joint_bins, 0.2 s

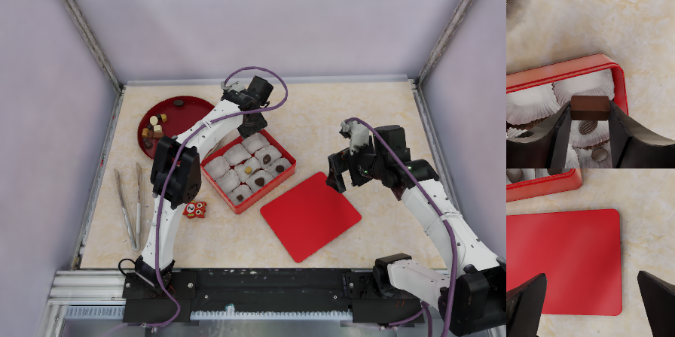R joints 13 62 51 -37 -19 -10, 266 -197 167, 53 46 -71, 54 -83 -14, 88. L joints -33 130 117 -51 -20 -57, 467 51 95, 52 7 -85, 44 -88 19, 35. Camera -158 16 959, 49 3 -87, 1 -100 -3

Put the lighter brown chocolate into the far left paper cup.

128 128 128 128 128 128 254 127 129 126 130 127 126 79
